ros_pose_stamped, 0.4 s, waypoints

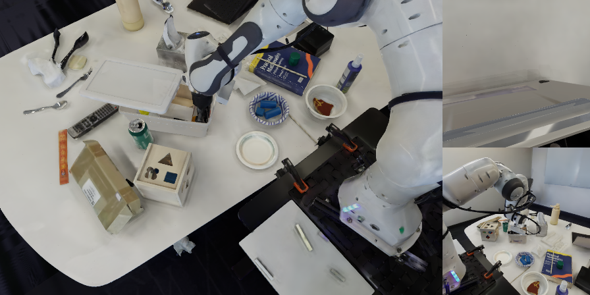R 533 149 26, -32 20 -92, -57 74 36, 0. Camera 60 470 978, 35 -30 -89, -63 -78 1
pose: {position: {x: 0.5325, y: 0.1494, z: 0.0260}, orientation: {x: 0.328, y: -0.924, z: -0.154, w: 0.121}}
gripper: {position: 0.0000}

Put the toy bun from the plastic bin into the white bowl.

pose: {position: {x: 0.5587, y: 0.1555, z: 0.0219}, orientation: {x: 0.347, y: -0.920, z: -0.177, w: 0.047}}
